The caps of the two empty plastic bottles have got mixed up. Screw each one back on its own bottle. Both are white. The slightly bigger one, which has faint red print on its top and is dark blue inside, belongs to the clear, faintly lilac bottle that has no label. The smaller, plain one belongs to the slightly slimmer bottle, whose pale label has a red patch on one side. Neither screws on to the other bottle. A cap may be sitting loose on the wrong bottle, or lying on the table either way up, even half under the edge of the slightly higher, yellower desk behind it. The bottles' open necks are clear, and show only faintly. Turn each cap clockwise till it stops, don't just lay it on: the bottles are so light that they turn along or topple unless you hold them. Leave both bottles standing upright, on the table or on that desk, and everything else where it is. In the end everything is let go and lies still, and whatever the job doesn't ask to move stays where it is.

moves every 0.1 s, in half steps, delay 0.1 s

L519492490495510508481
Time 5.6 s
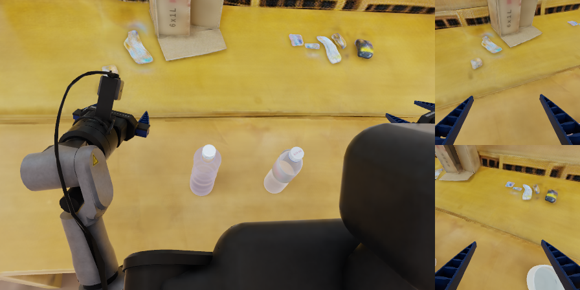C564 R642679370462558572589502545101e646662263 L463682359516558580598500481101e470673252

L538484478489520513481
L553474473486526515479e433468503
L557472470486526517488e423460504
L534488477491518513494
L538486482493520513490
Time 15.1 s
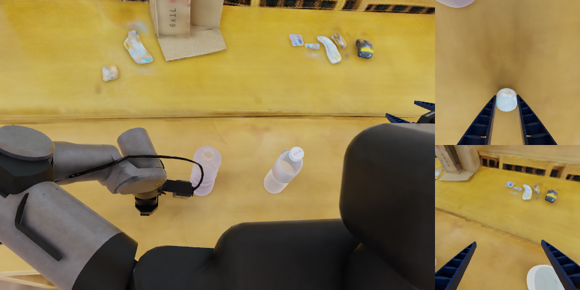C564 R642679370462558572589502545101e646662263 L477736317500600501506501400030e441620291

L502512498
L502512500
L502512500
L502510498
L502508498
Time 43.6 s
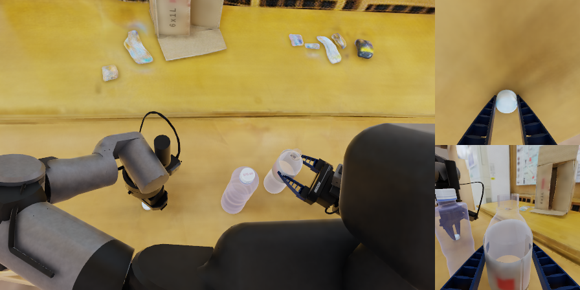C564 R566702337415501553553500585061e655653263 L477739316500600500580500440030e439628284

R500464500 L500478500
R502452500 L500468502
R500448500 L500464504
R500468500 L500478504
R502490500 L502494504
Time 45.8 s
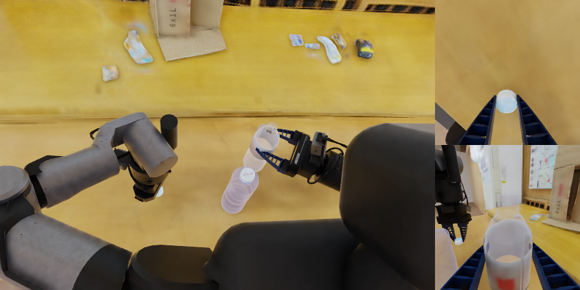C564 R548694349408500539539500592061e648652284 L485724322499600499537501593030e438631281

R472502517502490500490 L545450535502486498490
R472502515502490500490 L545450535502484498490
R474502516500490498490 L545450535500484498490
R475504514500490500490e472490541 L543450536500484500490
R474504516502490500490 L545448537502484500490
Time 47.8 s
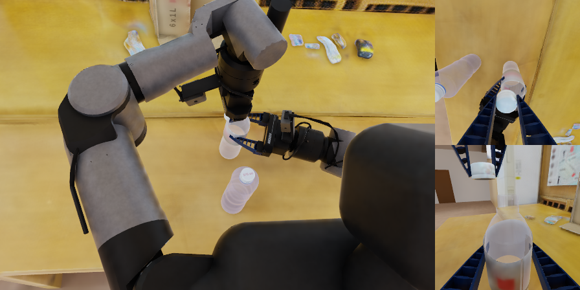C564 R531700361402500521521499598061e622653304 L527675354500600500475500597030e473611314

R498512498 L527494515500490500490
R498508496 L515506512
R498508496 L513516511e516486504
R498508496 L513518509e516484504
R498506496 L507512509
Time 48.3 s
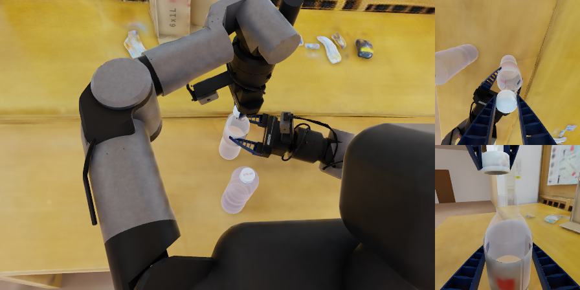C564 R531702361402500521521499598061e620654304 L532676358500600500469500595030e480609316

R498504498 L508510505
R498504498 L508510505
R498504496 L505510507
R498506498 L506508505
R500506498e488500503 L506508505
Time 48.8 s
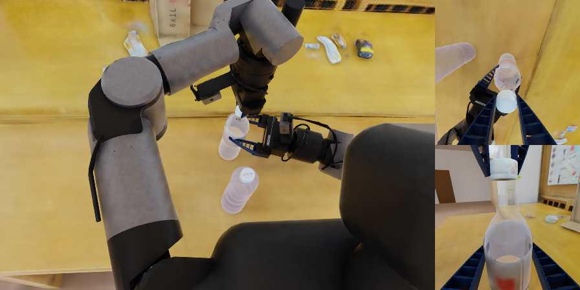C564 R531702361402500521521499598061e619654304 L534678359500600500469500595030e482609317

R500506498 L506508505e508490501
R500506498 L502504502e506488501
R502506498
R502506500
R502506500
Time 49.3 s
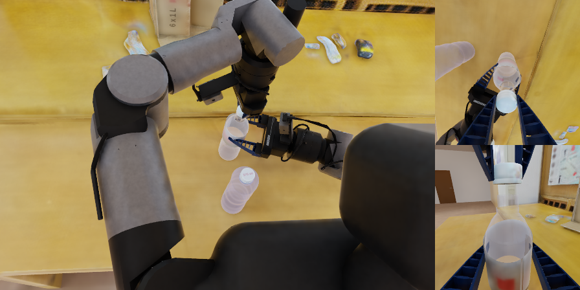C564 R531702361402500521521499598061e618654304 L535680360500600500469500595030e483608317

R502506500
R502506500
R502504500
R502504500
R502506500
R502506500
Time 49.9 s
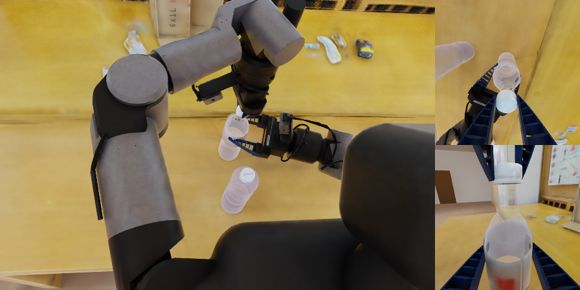C564 R531702361402499521521499598061e618654304 L535679360500600500469500595030e483608317

R502504500
R502504500
R500504500
R502506500 L500510500
R502506500 L500518500
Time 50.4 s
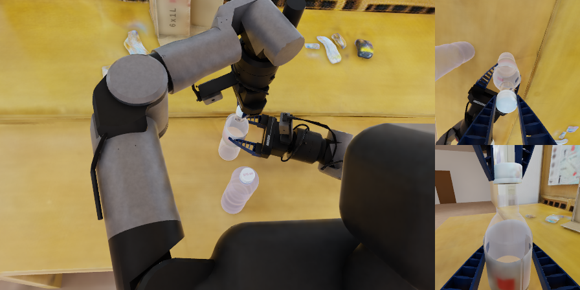C564 R531702361402499521521499598061e618654304 L535680360500600500469500595030e483608317

R502508500 L500522498
R502508500 L502518498
R502508500 L502514498
R502508500 L502514498
R502508498 L504514498
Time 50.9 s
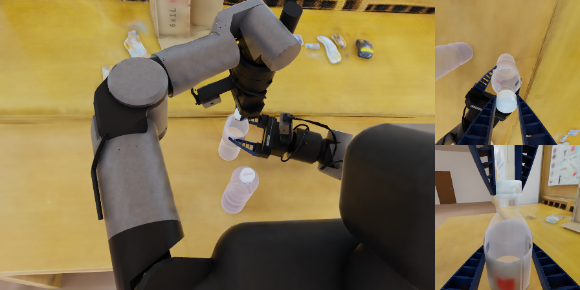C564 R531702361402499521521499598061e617655304 L534683360500600500469500595030e483609317

R502508498 L504514498
R502508500 L504512498
R502508500 L504508498500546500490
R500508498 L502508498498592500490
R500508498 L502506498498602500490
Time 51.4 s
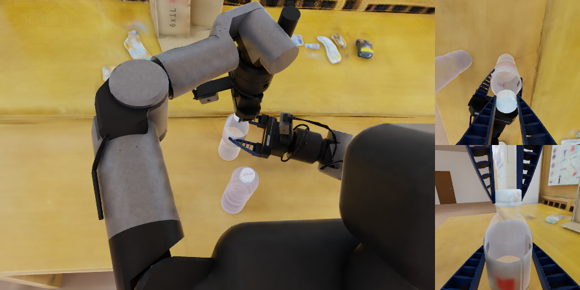C564 R531702361402499521521499598061e617655304 L534686360500600500495500600030e483611317

R502508500 L504502498500602500490
R502508500 L504502498500556500490
R502508500 L504502498498510500490e504512500
R502508500 L504502498e504512500
R502508500 L504502498
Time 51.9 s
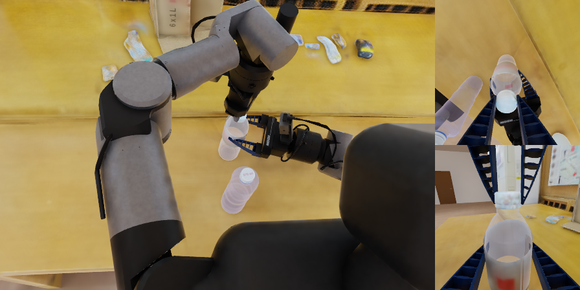C564 R531702361402499521521499598061e617655304 L534686360499600500548500588030e484612317

R502508498 L504500496
R502508498 L504500496
R500508500
R500508500
R502508500
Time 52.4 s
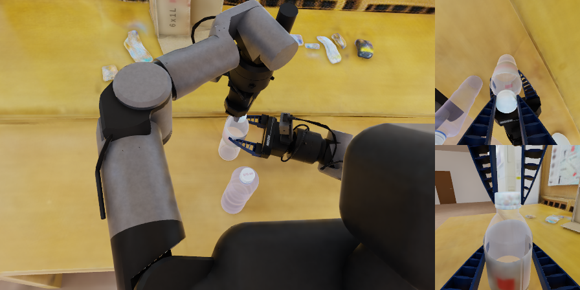C564 R531702361402499521521499598061e617655304 L534686360499600500547500588030e485612317

R502508500
R500508500
R500508500
R500508500
R500508500 L502502498500540500508
R500508500 L502502500500580500500
R500508500 L502502500500590500500
R500508500 L502502500500590500500
R500508500 L502502498498590500500
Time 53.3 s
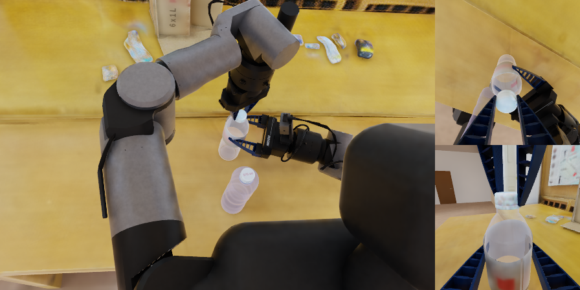C564 R531703361402499521521499598061e617655304 L535686360499600501588500547030e486612317

R500508500 L500502498498588500500
R500508500 L500502500500588500500
R500508500 L500500504502590500500e508510501
R500508498 L501498506502548500500e506510501
R500508498 L503498506500506498500
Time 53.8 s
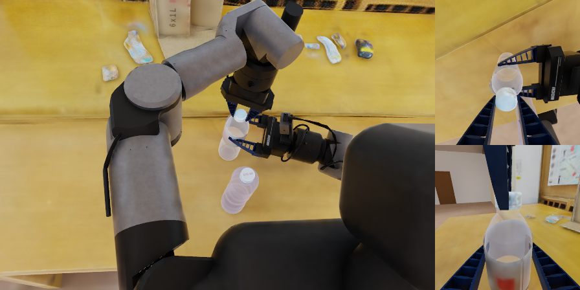C564 R531703361402499521521500598060e617655304 L534687359499600500595501468031e488613318

R500508498 L501498506
R500508498 L501498506
R500508498 L501498506
R500508498 L501498506
R500508498 L501498506
R500508498 L500498504
R498508498 L500498504
R498508498 L500498504
R498508498 L500498504
R498508498 L500498504
R498508498 L500498504
R498508498 L500498504502500500524
R498508498 L500498504502500500524
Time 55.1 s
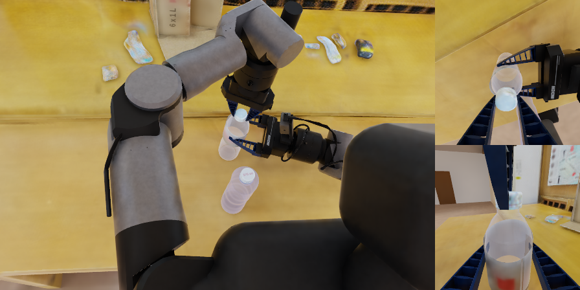C564 R531703361402499521521499598060e617655304 L535686360500600500594500467040e489614318

R500508498 L494500501500500502514
R502508498 L494502501
R502508498 L496502500
R500508498 L496500500
R500508498
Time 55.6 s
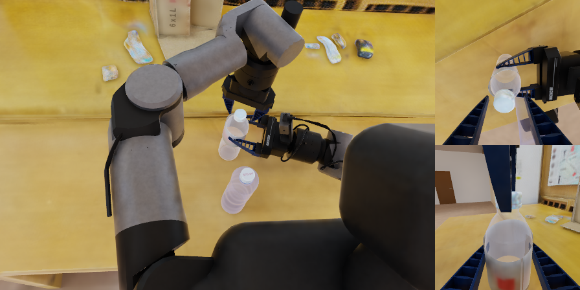C564 R531703361402499521521499598060e617655304 L535686360500600500594500466054e489613318

R502508498 L498490502
R502508498 L498478502
R500508498498498498540 L500466500
R500508498498498498540 L500458500
R519500496500500500533 L500452500
R533492495502500502513 L500448502
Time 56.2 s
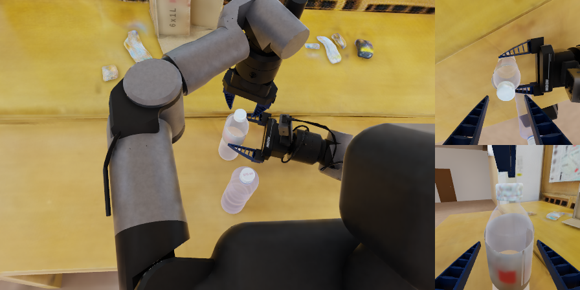C564 R532705360402501520520500598093e618655304 L535679360499600500594501466054e489610318

R555494495 L490450501
R565490488 L478452500e476462496
R547494493 L482468500e480466496
R537476494 L478474502
R535458491 L476476498
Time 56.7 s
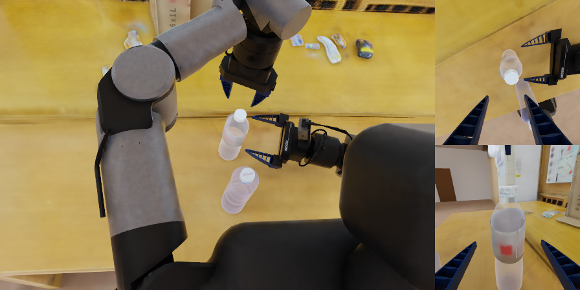C564 R544703358402501520520499598100e627652302 L531668360499600500594500466054e486602317

R540458498 L476474500
R520474500 L490484499
R510474503 L490490499e488478495
R506468503 L486490497e485474492
R508466505 L482488502
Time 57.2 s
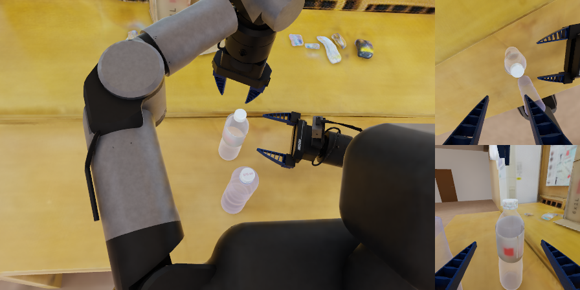C564 R550697356402501520520499598100e637647301 L527664359500600500594500466054e482599316

R506470503 L488492501
R506474505 L490494499
R504478504 L492494497
R504480504 L494494497
R504482504 L494494499e494480495
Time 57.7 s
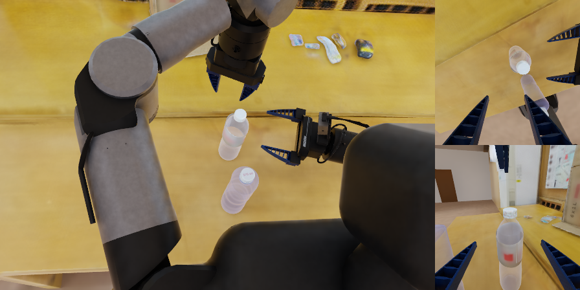C564 R551692356402501520520499598100e642643301 L524662359499600500594501467054e480596315

R503482506 L494494499e495478493
R502480504 L492494501
R502484504 L496498500
R499488506
R499492506
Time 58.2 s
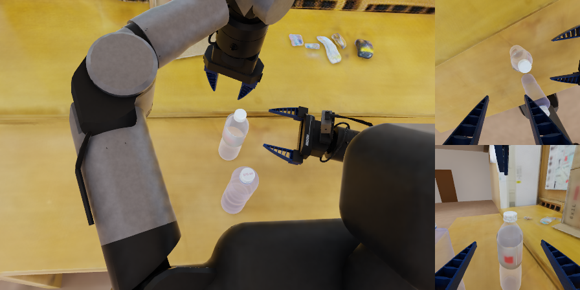C564 R552690356402501520520499598100e644641301 L522661359499600500594501467054e479594314

R499492506
R500492504
R500492504
R500494504
R500496502
hold
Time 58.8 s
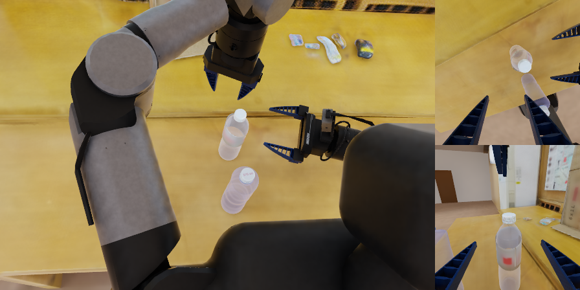C564 R552689356402501520520499598100e643641301 L522661359500600500594500466054e479594314

hold
hold
hold
hold
hold
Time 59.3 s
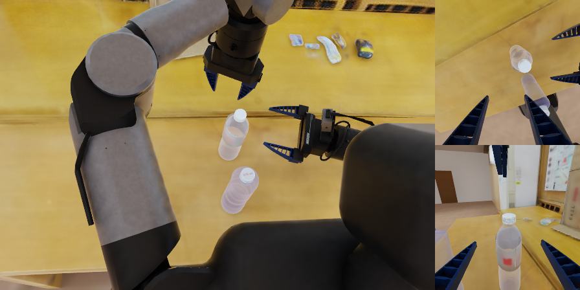C564 R552689356402500520520499598100e643641301 L522661359500600500594500466054e479594314

hold
hold
hold
hold
hold
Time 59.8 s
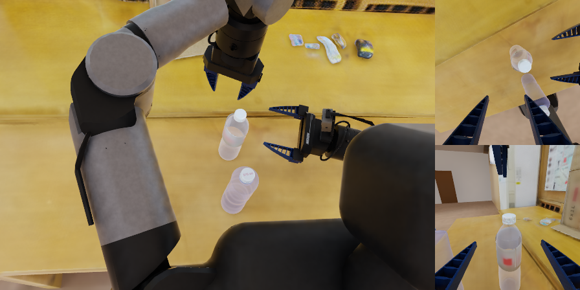C564 R552689356402500520520499598100e643641301 L522661359500600500594500466054e479594314

hold
hold
hold
hold
hold
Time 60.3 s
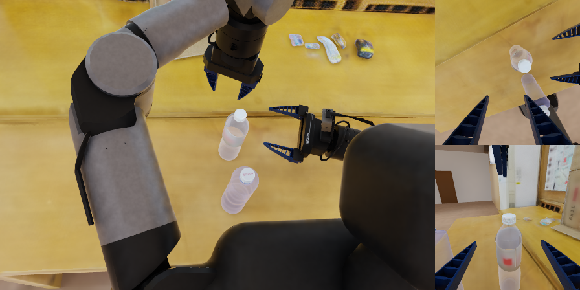C564 R552689356402500520520499598100e643641301 L522661359500600500594500466054e479594314

done
